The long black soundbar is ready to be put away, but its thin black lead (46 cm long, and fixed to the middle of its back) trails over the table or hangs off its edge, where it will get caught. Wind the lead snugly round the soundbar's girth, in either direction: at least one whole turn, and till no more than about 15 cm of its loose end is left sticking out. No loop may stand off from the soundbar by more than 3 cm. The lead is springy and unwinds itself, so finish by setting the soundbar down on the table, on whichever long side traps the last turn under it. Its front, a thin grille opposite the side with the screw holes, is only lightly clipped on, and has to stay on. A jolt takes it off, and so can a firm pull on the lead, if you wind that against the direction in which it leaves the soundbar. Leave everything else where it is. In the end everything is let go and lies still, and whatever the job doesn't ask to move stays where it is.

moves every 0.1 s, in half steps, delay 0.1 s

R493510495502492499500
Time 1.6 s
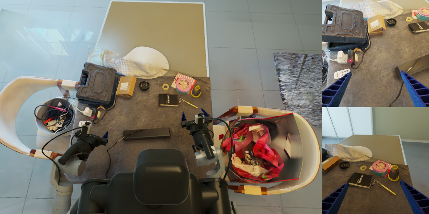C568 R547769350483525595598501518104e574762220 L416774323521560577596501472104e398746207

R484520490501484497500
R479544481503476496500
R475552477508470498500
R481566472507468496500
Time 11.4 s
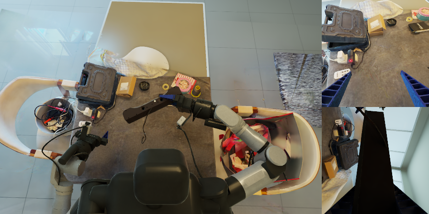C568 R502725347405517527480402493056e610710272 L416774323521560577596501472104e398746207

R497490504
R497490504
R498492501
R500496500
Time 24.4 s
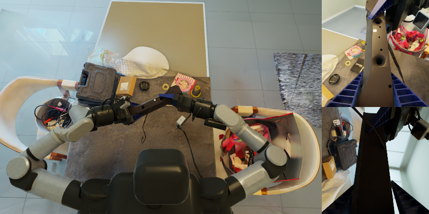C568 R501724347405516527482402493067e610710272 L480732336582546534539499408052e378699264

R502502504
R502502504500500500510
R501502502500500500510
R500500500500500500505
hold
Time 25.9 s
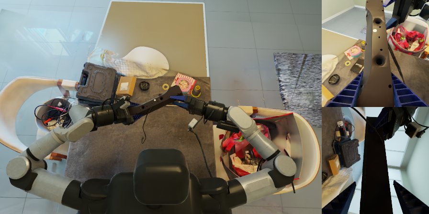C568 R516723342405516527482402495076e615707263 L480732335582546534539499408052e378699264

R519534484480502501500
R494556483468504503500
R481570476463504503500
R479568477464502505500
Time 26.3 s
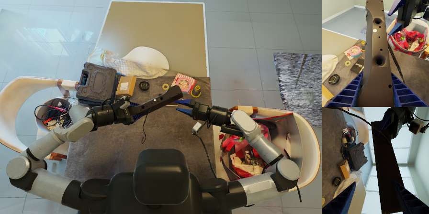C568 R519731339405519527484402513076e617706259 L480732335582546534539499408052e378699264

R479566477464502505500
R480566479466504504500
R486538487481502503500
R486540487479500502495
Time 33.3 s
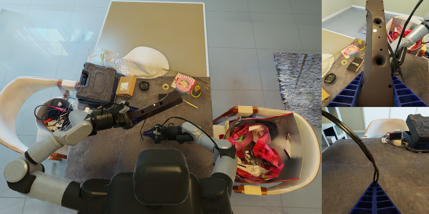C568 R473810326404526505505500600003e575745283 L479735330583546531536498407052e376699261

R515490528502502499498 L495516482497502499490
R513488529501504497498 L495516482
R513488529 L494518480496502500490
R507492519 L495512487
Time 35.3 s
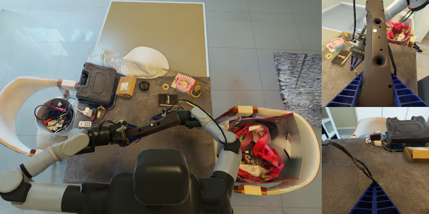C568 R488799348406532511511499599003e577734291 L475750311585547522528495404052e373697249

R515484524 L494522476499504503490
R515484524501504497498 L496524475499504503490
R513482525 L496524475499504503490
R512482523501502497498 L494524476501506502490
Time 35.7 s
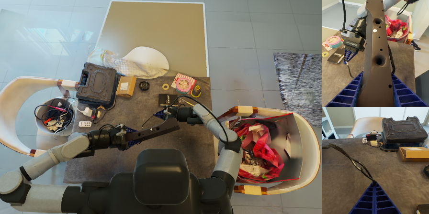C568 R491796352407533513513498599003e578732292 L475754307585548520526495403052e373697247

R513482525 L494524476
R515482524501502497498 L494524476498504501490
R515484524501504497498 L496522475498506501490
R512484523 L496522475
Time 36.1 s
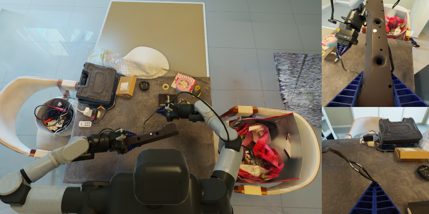C568 R493793357407535515515498599003e578729294 L474758303586548518522496403052e372698245

R510480520501502497498 L496524479501504502490
R507476519 L497526481
R506474517503500496498 L497526481499504503490
R506474517 L496526479499506503490
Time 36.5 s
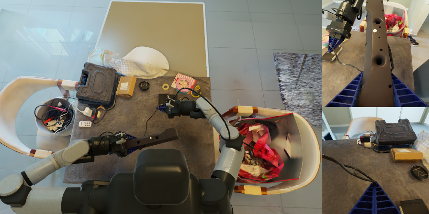C568 R495789361408536516516497599003e578726295 L473762300586549517520498402052e372701243

R506474517 L497524481501506502490
R506476517501502497498 L495526482498504501490
R509476518 L494528480498504501490
R506474517 L494528480499504503490
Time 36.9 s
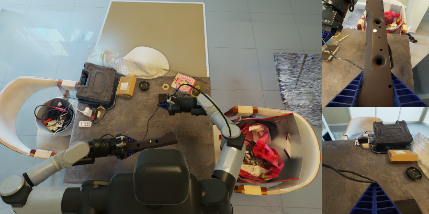C568 R496784364409537517517497599003e579723296 L472767297586550514517499401052e372703242

R504472512499498498498 L496528484497504504490
R502470508 L498530488
R501470506 L500530491498504501490
R500470504501498497498 L500532491498506501490
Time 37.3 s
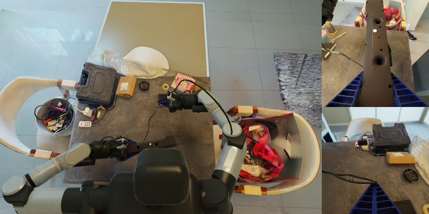C568 R497778366409538516516497599003e579719297 L472772296585551513515499401052e372706242

R500470504 L498530492497504504490
R500468504 L497530490497504504490
R502470504 L497530490
R500470504501498497498 L497530490496504502490
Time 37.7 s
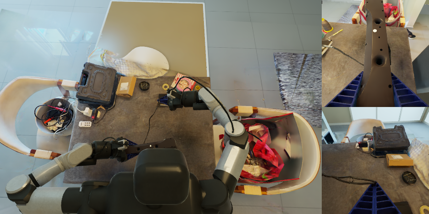C568 R497773366409539515515497599003e581715298 L471778295585552511513499401052e373711243

R497472499 L498530496
R496470493500498500498 L499530503
R496472488 L499530503497502504490
R496472488500496500498 L498530501497502504490
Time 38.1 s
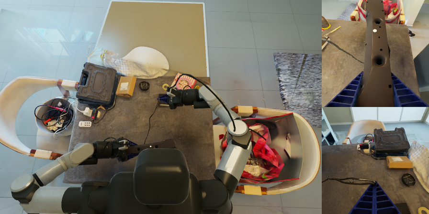C568 R497767365409540514514497599003e582711298 L471783296584553509512499401052e374716243

R495472489 L499530503496502502490
R495472491500498500498 L499532503496502502490
R497472490500496500498 L499532503497502504490
R497472490 L498530501497502504490
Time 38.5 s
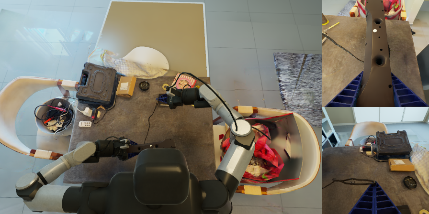C568 R496762363409539512512498599003e584708297 L471789298583555508511498401052e375721245

R496474488500498500498 L500526504
R495476482 L501524511496502502490
R496478479500498500498 L500524513
R496478479500496500498 L498524514
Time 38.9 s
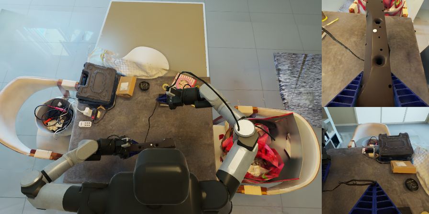C568 R495757360409539510510498599003e587704296 L471794301583556507511497401052e377725248

R496478479 L497526513497500504490
R496476479498498501498 L499526512
R496476479 L499524512
R495476482500496500498 L499524512
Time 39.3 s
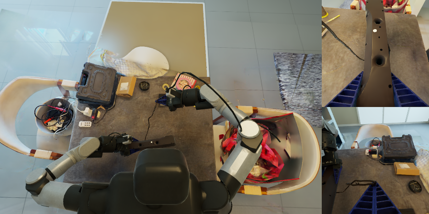C568 R494753355408539508508500600003e590701295 L471798305582557508512497401052e379729250

R496480479 L499522516496498502490
R497484477 L499518516
R498486474498498501498 L498518517
R497484472 L498518519498500501490
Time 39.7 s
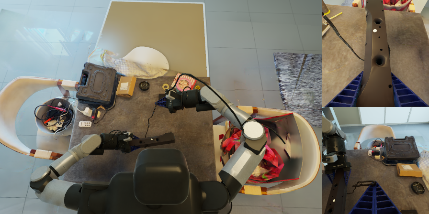C568 R494750351408539506507500600003e592698293 L471801309581557509513496401052e382732253

R498484474 L499516521498498501490
R497484472501498502498 L500516518
R497486472 L499518516498498501490
R496486475501498502498 L498518517
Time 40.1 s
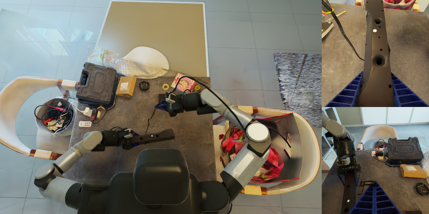C568 R493748345408539505505500600003e595696291 L471804315581557510515496401052e384735256

R496490475 L497514520
R497492472499498503498 L498510521498498501490
R498494470 L498508521
R499494471 L498510521498498501490
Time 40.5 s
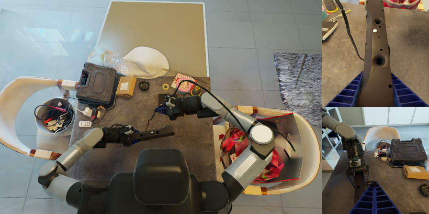C568 R493747339408538503504500600003e598695288 L471805320581557512517497401052e387737259

R498496470 L497508524500498500490
R498498470 L496508522500498500490
R500498469499498503498 L496508522498496501490
R499496471 L495508521
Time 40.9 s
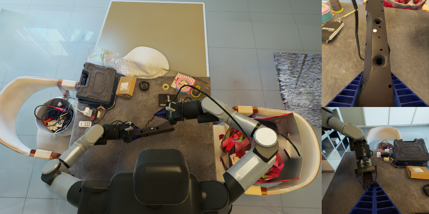C568 R493747334408538503504500600003e600694286 L471806326581557514519497402052e389738261

R497498472 L496506518498498501490
R498502470 L494502519499498498490
R500506469499498503498 L492502520
R501506470 L493500522500498500490
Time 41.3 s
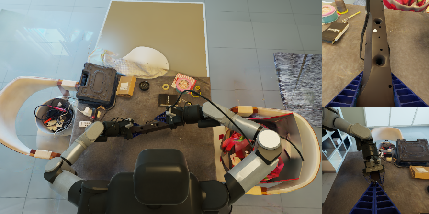C568 R493748328407537503503501600003e603694283 L471805331582556515520497402052e391739264

R499504471 L498496521499498498490
R499506471499498503498 L498496521499498498490
R500508469 L496496522
R501506470 L497496520499498498490
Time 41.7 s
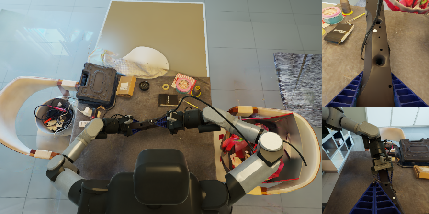C568 R493750323407536502502501600003e605695281 L471804336582555517522497403052e393740267

R499510471496498502498 L498492519
R500514473 L495492516501498497490
R498516474497498504498 L495488516
R498516474e508522489 L497488513501500497490
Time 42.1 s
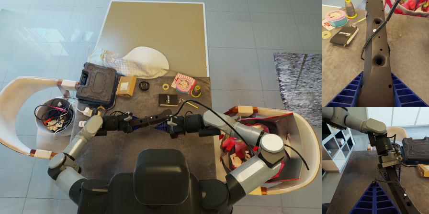C568 R494753318406535501502502600003e606697279 L471802341583553519523497403052e394740269

R500516473 L498486514
R499516471497498504498 L497486515500500496490
R500518473 L498486517
R498516474497496504498 L497488515501498497490
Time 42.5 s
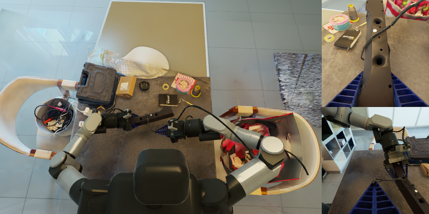C568 R494757313406534500501503600003e608700277 L471799344584551519523498403052e395740270

R497518477 L497482513503500496490
R499522480 L497482508502502495490
R501524484496498502498 L499480507
R500524482 L499480507502500495490
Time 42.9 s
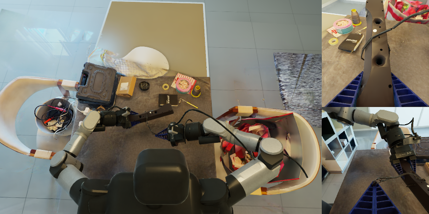C568 R494761310406533498500504600003e608704276 L470796346586548519523498403052e396739272

R501524484497498504498 L499478507502502495490
R499524485 L498480505502502495490
R501526484496498502498 L499478507
R501524484 L499478507502502495490
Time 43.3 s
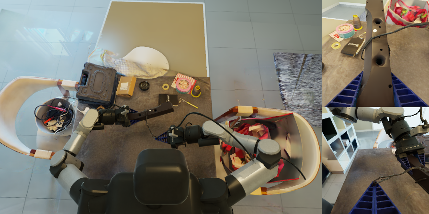C568 R494766307405531497498505600003e608708276 L471792348587545519522499402052e396739272

R501526488497498504498 L498478501502502495490
R502530490 L498478496502502495490
R504530494 L498478492502504495490
R501528493497498504498 L496480493504504494490
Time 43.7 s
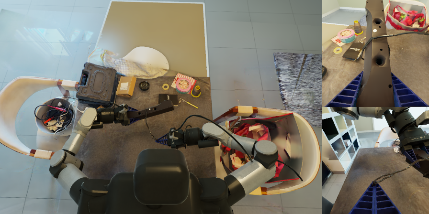C568 R494772305405530496497506600003e608713275 L471787348589541519521500402052e396738273

R501528493 L496480493504504494490
R504530494 L496480493502504495490
R504528494497500504498 L496478493502504495490
R504528494 L497478495502504495490
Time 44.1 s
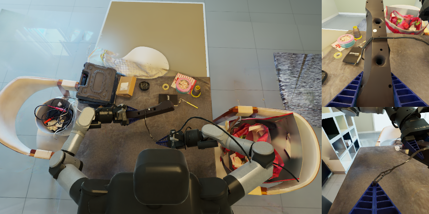C568 R495778304404528495496506600003e607717275 L471783347591537517518502402052e395738272

R504530498 L496480488504504495490
R503528501497498504498 L496482484504506495490
R502528504 L494484480504506494490
R505530509497500504498 L495484478504508494490
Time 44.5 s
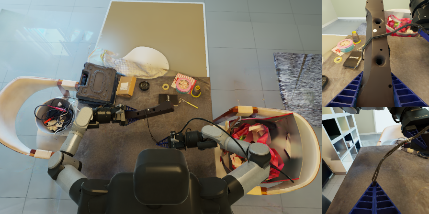C568 R495783304404525493495508600003e605723274 L470779345593534515514504401052e394738271

R504530507 L495486478504508494490
R504530507497502504498 L498484479505506493490
R504528507 L497484477504506494490
R505524504496500502498 L499486480503506496490
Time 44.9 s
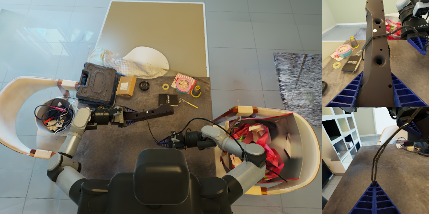C568 R496789305403523493495509599003e602728274 L470776341595529512510507401052e394739269

R505520509497500504498 L498492479504508495490
R505522513496500505498 L498496470506510495490
R504526516496500505498 L498498465506508495490
R505526518497500504498 L500496464507510492490
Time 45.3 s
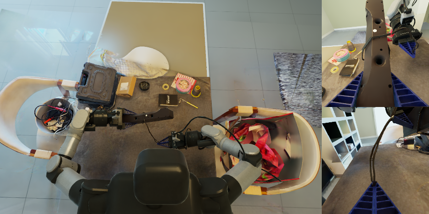C568 R496793307402520492494511599003e599733275 L469775337596526508505512401052e393739267

R505526518496500505498 L498494465507510492490
R505524518 L498496470506508495490
R505522518 L499502467505510497490
R503516519497502499498 L499506467504510500490
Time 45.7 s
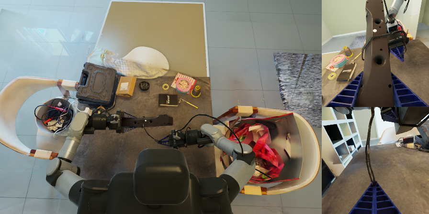C568 R497798309402517491493513599003e593737277 L469774331597522504500518402052e392740265

R502514521 L500510469504508503490e485488492
R503516519 L500512466505510502490e485486492
R503516519499500498498 L501512463504510503490
R503516519 L502510465504510503490
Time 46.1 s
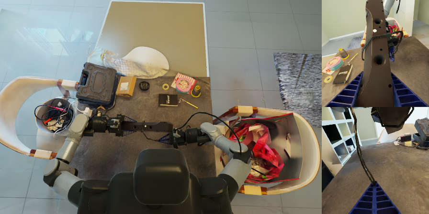C568 R497801313402516491493515599003e589740278 L469776326597523499494522403052e390739263

R501516520497500499498 L500512466505510502490
R502514512 L500510473503506501490
R501512515500500496498 L501514475501506506490
R499514516503500492498 L502520477501506511490
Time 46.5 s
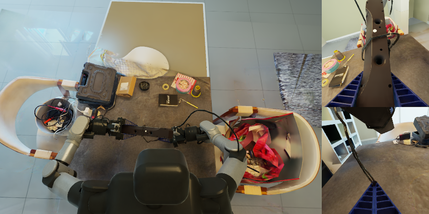C568 R497804316402517490493516598003e585742280 L469778321597526496489525404052e389739262

R498514517503498492498 L502522474501508511490
R498516514503498492498 L503524471501508511490e487482497
R499516516503500492498 L504524473502506512490e486482498
R498516514503500492498 L503520476503506510490
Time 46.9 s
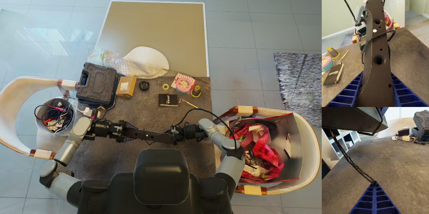C568 R497807319403522490493515599003e583741283 L470783318594534493484526405052e388737261

R497514513502500490498 L504522478502506508490
R499512512502500490498 L501530479499504512490
R498510510503498492498 L502528481499504512490
R499510512504498491498 L502528481501504511490
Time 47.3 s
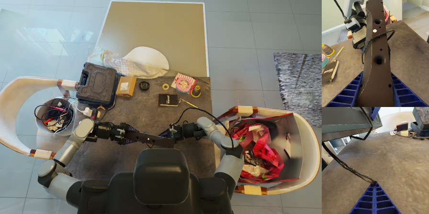C568 R496809321405528490494515599003e581740284 L470788315591541492480526406052e387736261

R499510512503500489498 L504528482501504511490
R499510512503500489498 L503528480499504512490
R498508510503498492498 L502526481498504510490
R497508508503498492498 L502526486499504507490
